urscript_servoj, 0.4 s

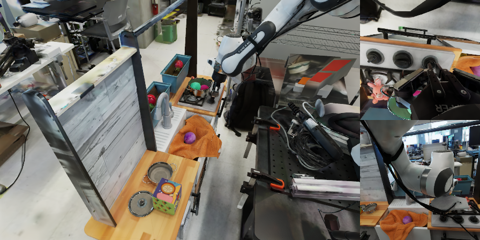R joints -49 65 17 -87 -20 157 -34, 584 -378 215, 15 1 -99, -14 99 -1, 16. Camera 437 581 883, 25 -71 -66, -94 -34 1
servoj([-0.8608, 1.1312, 0.2881, -1.5205, -0.3426, 2.7332, -0.5865])
rq_move(208)

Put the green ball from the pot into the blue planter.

servoj([-0.9142, 0.9165, 0.3264, -1.7122, -0.3840, 2.7312, -0.6705])
rq_move(195)
